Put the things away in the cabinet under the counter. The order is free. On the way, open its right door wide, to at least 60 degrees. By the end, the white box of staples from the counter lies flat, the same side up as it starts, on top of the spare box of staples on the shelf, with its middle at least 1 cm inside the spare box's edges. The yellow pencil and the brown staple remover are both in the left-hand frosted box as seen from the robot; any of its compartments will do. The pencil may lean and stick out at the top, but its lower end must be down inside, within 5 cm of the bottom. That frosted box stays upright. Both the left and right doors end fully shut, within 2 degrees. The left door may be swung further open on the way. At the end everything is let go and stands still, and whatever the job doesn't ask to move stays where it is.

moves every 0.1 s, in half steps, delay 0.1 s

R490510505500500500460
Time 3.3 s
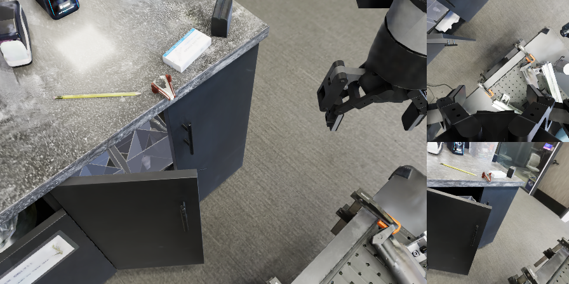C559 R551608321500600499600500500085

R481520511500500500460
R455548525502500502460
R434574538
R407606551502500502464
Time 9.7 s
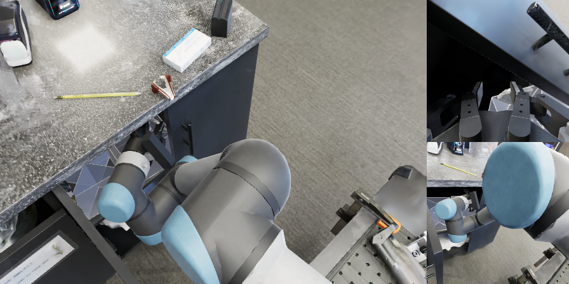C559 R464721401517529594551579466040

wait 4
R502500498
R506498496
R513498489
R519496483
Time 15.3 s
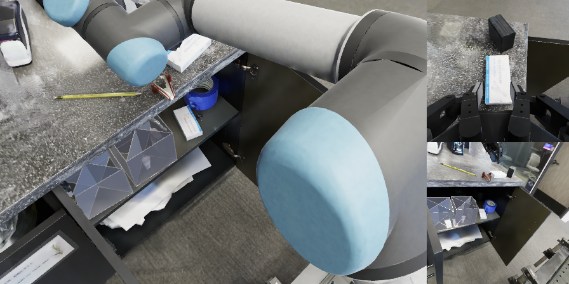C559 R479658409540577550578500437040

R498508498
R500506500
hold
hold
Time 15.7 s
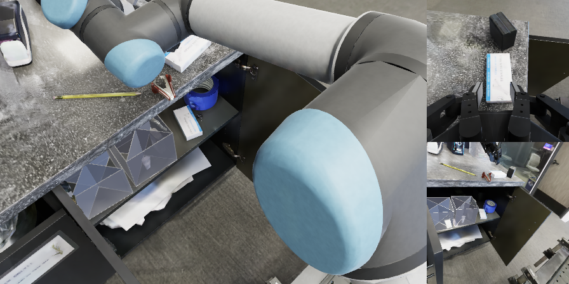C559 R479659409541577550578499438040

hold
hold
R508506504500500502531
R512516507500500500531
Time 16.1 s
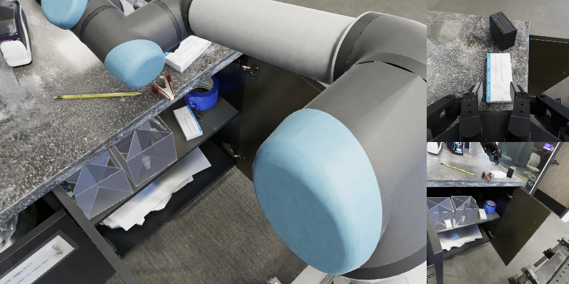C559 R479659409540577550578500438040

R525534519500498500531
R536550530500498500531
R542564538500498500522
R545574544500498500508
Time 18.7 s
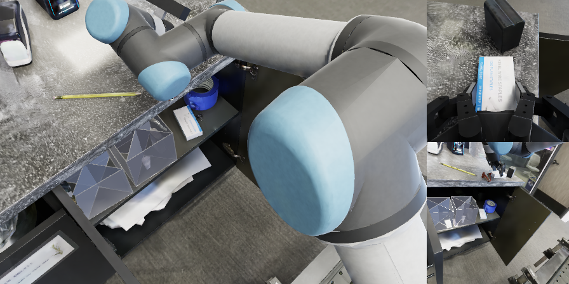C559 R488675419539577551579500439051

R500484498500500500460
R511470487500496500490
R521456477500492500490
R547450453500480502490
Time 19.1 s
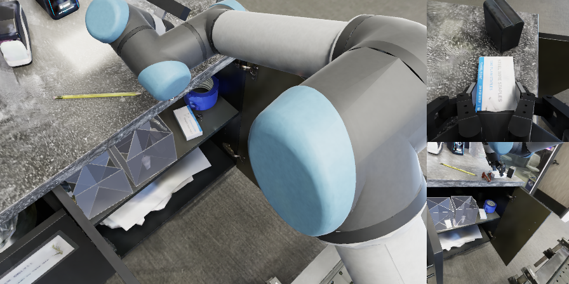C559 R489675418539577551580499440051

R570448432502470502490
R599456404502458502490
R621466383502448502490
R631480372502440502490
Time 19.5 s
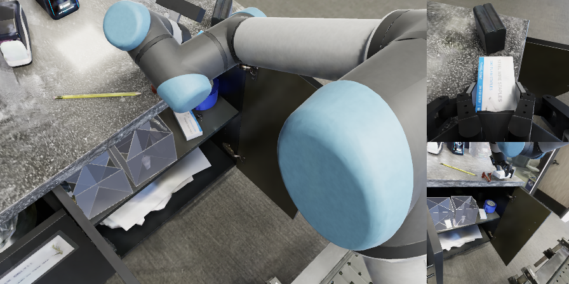C559 R496671410533577554586499449051

R635492368502434502490
R614524385502432502490
R591554403504432502490
R550598435504432500490
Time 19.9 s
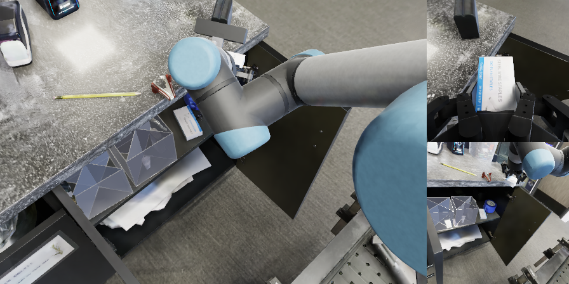C559 R511672396517578560596499473051

R518632463504432500490
R491662484504434500490
R474684498502434500490
R464696506502434502490
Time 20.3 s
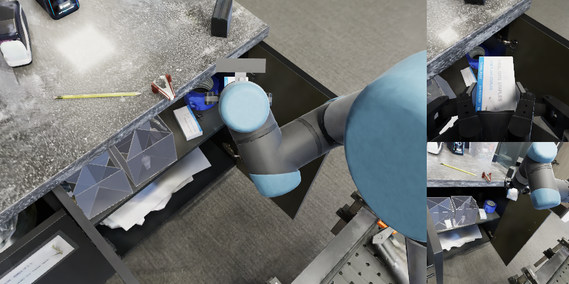C559 R515687390499577563600500501051

R461702512502436502490
R453702521502444502490
R448700531502450500490
R438696544502462500490
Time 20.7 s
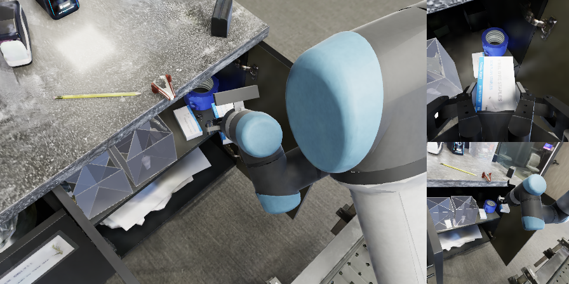C559 R510711391483577561596500527051

R431694554502470500490
R431680558502480500490
R431666558502484502490
R443632549500490502490
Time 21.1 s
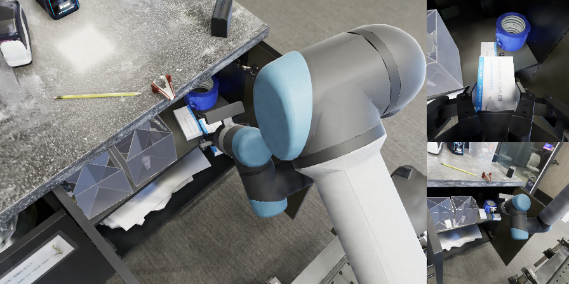C559 R503735396474577558592500540051

R454602539500492502490
R467564526
R479538517
R487518511
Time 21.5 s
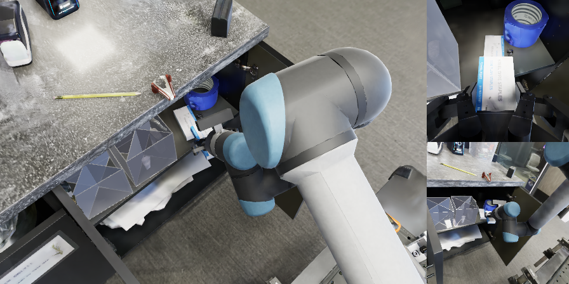C559 R497749401472577557590501544051

R492508506
R494502504
R496500502
R496498502
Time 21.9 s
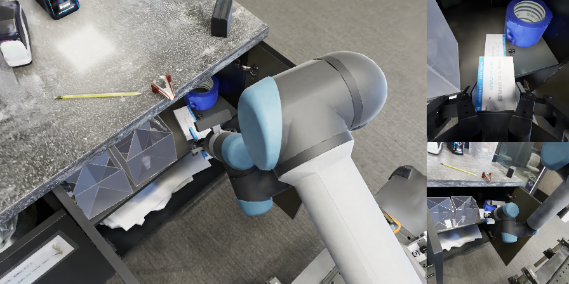C559 R497750402471577557590501544051

hold
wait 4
R495502512
R489506525
R473514554500502500490
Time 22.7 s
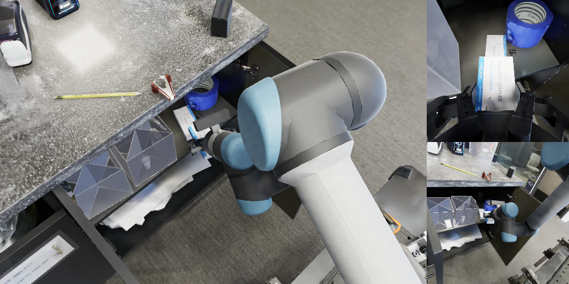C559 R496750403471577557590501544051

R459524581
R446532605500504500490
R437538622
R437542624500504500490
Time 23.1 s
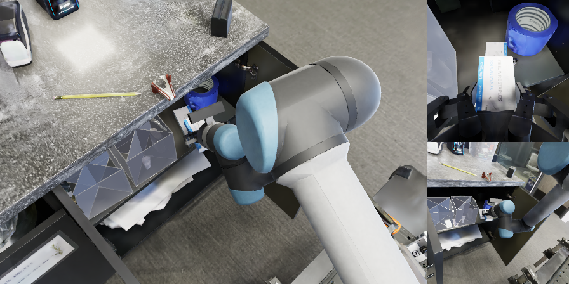C559 R491753411472577557590501544051

R439546620
R450548601
R461550582
R475546556
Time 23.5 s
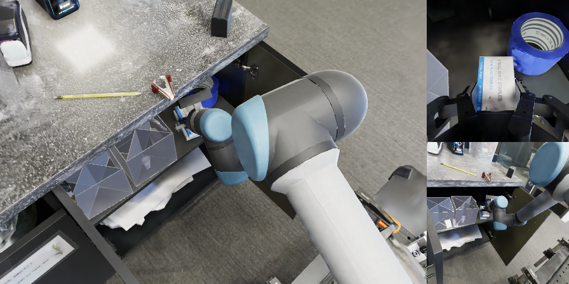C559 R483758427472577558590501543051

R484544535
R493536520
R497528510
R500520506
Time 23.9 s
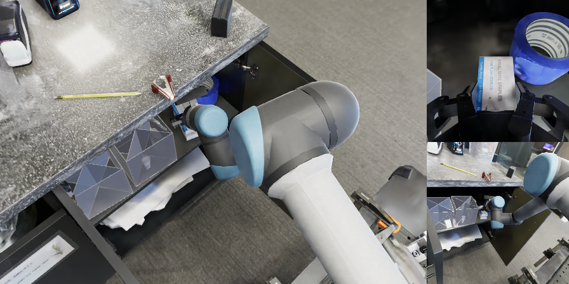C559 R481763431472577558590501543051

R502512502
R502508502
R502506500
R502504500
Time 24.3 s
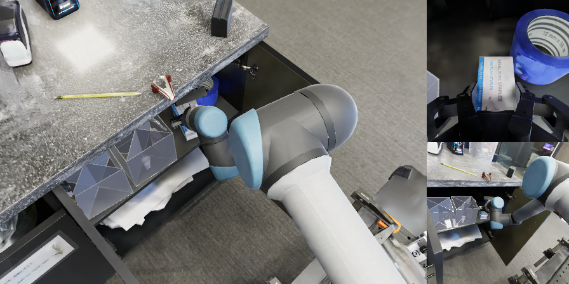C559 R481764431472577558590501543051

R502504500
hold
hold
hold
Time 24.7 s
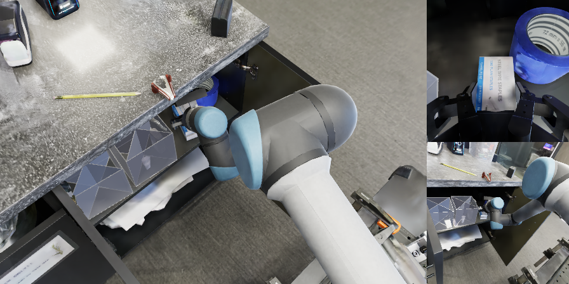C559 R481765431473577558591501542051

hold
hold
R500498502500502500519
R500496502500502500519
R502490498500502500519
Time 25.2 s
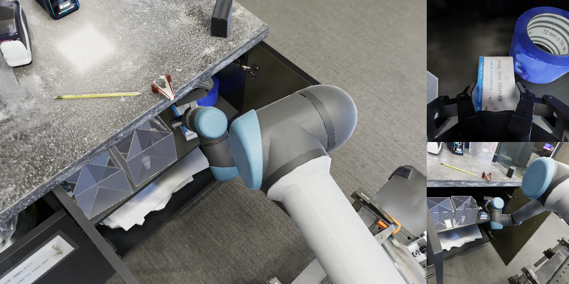C559 R481765431473577558591501542051

R502484496500500500519
R507468482500500500518
R510450471502500500505
R523432447
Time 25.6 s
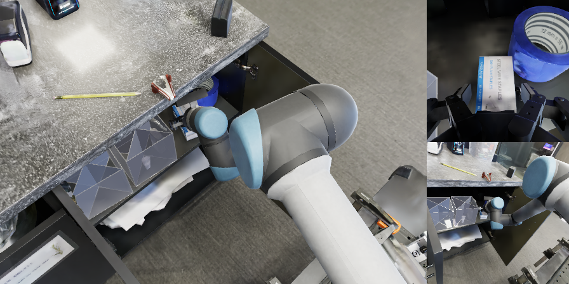C559 R482764430473577558591501541070

R534418424
R552406401500494496500
R570396386500490494500
R594380386497480488500
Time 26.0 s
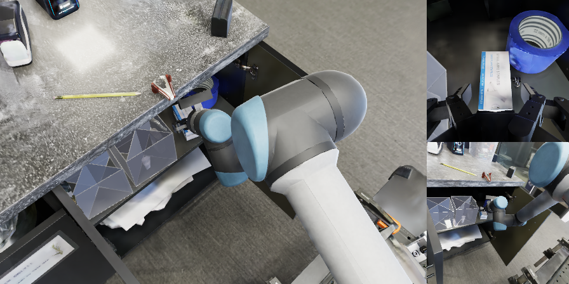C559 R487755420474577558591500542070

R612368393495472484500
R629354404493462478500
R639344416490456473500
R644334430484456467500
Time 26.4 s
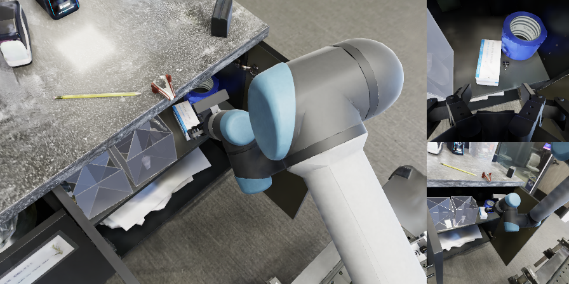C559 R501739408473581552585494553070

R645328438480458463500
R639318452470466458500
R634310460461472454500
R630304468455478449500
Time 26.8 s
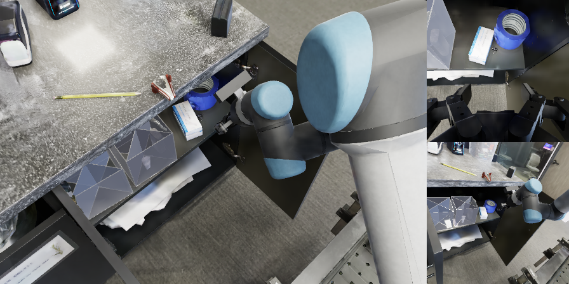C559 R518719402479589540573487567070

R627298473451482445500
R629302479449486445500
R631304486449486445500
R642332504449486453500
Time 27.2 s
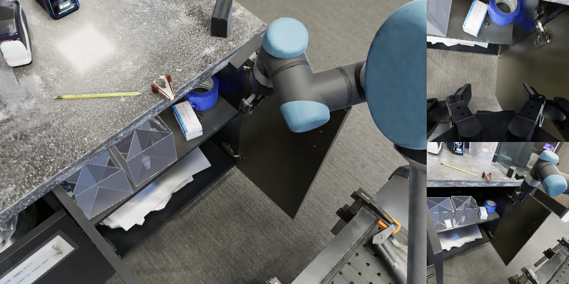C559 R533697400499598519566486574070

R651358521452486461500
R669402546452486473500
R682440568455486483500
R679468576459486490500
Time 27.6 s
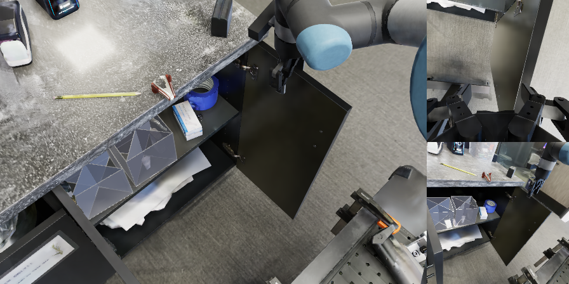C559 R550683402513599502560491579070

R673490580462488496500
R642500566470490500500
R613504554476492501500
R574504534484494501500
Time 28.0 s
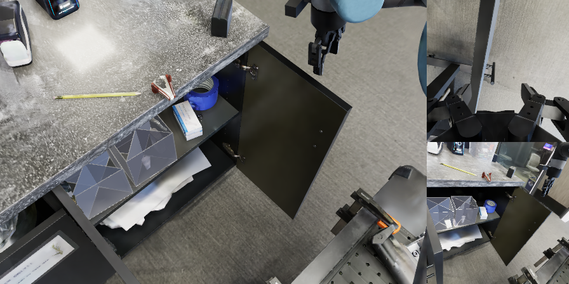C559 R572680413516598485556503583070

R545502519490496501500
R523502511
R510502503
R504500502
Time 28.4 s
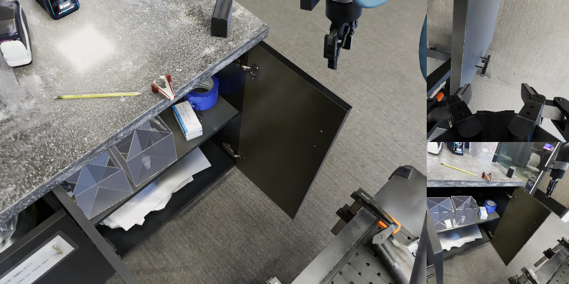C559 R577680415516597482554506584070

hold
hold
hold
hold
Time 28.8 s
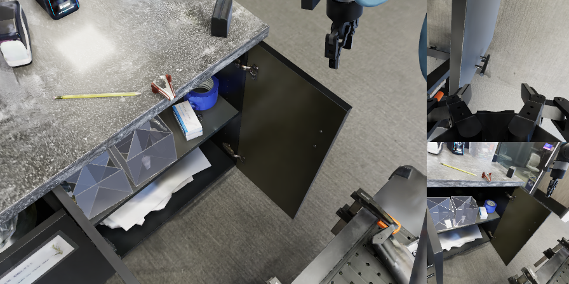C559 R577680415516597481554507584070

hold
R496510496500500500460
R492518492500500500460
R479542485500500500460
R469564476
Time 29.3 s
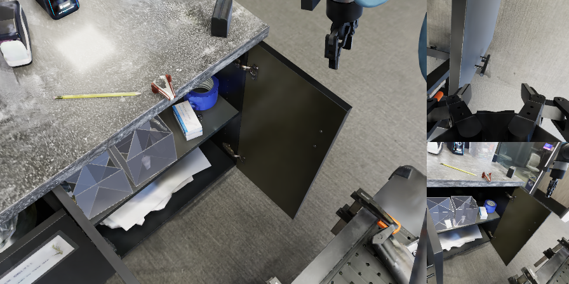C559 R577681415516597481554507584065

R458576468500500500460
R452584463500500500465
R456570462500502500478
R458554464500502500482
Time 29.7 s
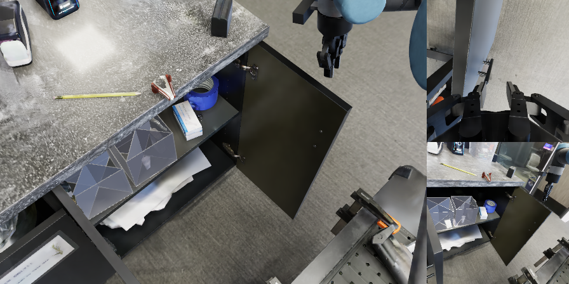C559 R572690412517597482554507584024

R464536468500502500488
R470520470
R470510470
R468504468500502500500
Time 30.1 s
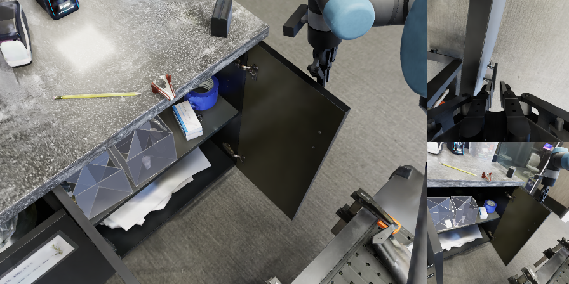C559 R569694408517597481555507584012

R458500458502504500500
R445496449502506500500
R424496438502510498500
R406494429504512498500
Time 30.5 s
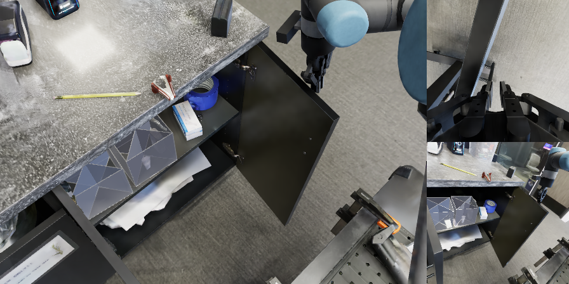C559 R564695403517597481556506583012

R385494424504514502500
R371494423506514504500
R360496426511514517500
R354498428518516527500
